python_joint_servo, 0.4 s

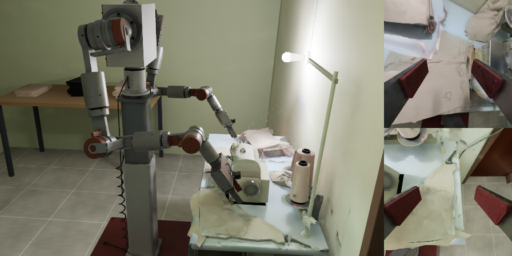R joints 100 -74 -86 -87 19 63 -6, 499 -429 192, 57 1 -82, 1 -100 -1, 80. L joints -80 -99 109 -101 11 59 -30, 488 280 162, 54 -18 -82, 15 -94 30, 65. Torso joints 308. Base. Camera 441 -1640 903, -9 93 -34, 99 10 0
right.servo_j([1.741, -1.300, -1.494, -1.515, 0.326, 1.108, -0.103])
right.gripper.move(0.080)
left.servo_j([-1.388, -1.735, 1.897, -1.764, 0.193, 1.032, -0.518])
left.gripper.move(0.065)
torso.move(0.308)
base.move(0.000, 0.000, 0.000)

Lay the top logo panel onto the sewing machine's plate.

right.servo_j([1.634, -1.273, -1.490, -1.535, 0.346, 1.163, -0.102])
left.servo_j([-1.373, -1.773, 1.964, -1.676, 0.083, 1.046, -0.689])
left.gripper.move(0.051)
base.move(0.000, 0.000, 0.001)
